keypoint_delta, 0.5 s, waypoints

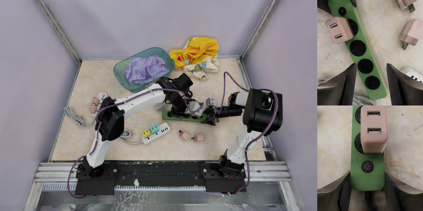R 222 838 390, -89 45 9, 10 0 99, 46. L 103 749 372, 54 83 -17, -44 10 -89, 46. Camera 857, -3 87 49, 100 3 0

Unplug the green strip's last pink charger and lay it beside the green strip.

R500501500504498545495498456 L500561523601410503559426525
